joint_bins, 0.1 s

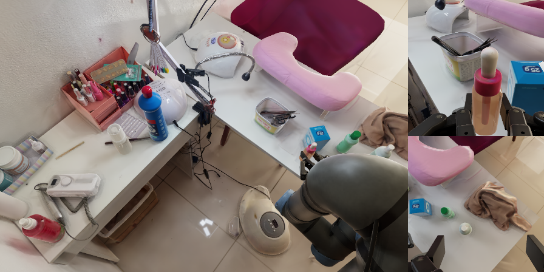R joints -72 -55 -112 -77 82 14, 376 -361 412, 45 0 -89, 2 -100 1, 88. L joints -139 -134 -127 42 143 -35, 412 -58 64, 91 16 -38, 18 -98 1, 32. Camera 53 306 867, 49 -3 -87, -5 -100 0

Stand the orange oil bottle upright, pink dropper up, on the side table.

128 128 128 128 128 128 255 128 123 129 132 128 129 0
